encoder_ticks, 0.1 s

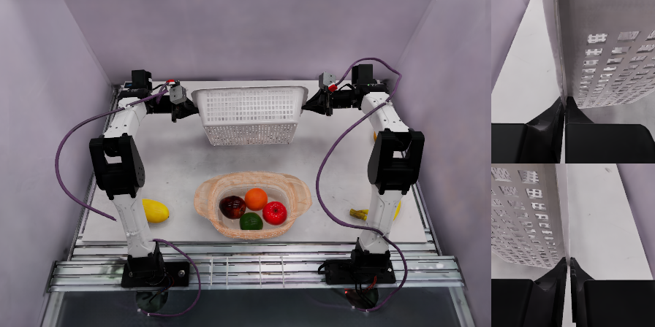R joints -2 122 104 -39 -75 -72, 491 -168 188, 18 96 -23, 95 -11 28, 4. L joints 4 123 105 -42 74 75, 494 184 179, 20 -95 -24, -95 -13 -27, 4. Camera -172 19 959, 50 1 -86, -1 -100 -2
2020,3435,3230,1610,1199,1230,4,2092,3450,3244,1567,2886,2904,4

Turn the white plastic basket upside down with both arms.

2014,3496,3318,1456,1226,1311,0,2082,3502,3328,1431,2861,2805,0
